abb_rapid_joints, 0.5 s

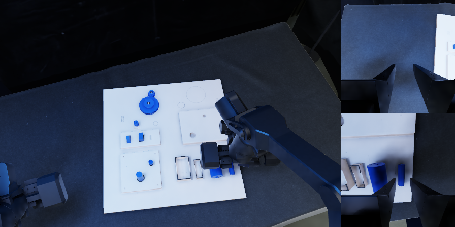R joints 7 101 68 -58 0 21, 303 -213 47, -1 0 -100, -25 -97 0, 25. L joints 4 80 63 -39 2 3, 362 267 157, 56 0 -83, 0 -100 0, 32. Camera 150 11 771, 42 -14 -90, -30 -95 0
T_ROB_R: MoveAbsJ [7.1,100.7,68.0,-57.8,-0.1,21.4], vmax, fine, tool0;
T_ROB_R: g_MoveTo 25.4;
T_ROB_L: MoveAbsJ [3.7,80.2,63.5,-38.9,2.1,3.1], vmax, fine, tool0;
T_ROB_L: g_MoveTo 31.8;

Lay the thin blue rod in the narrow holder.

T_ROB_R: MoveAbsJ [7.4,101.6,67.3,-56.2,0.0,21.5], vmax, fine, tool0;
T_ROB_R: g_MoveTo 26.1;
T_ROB_L: g_MoveTo 31.7;
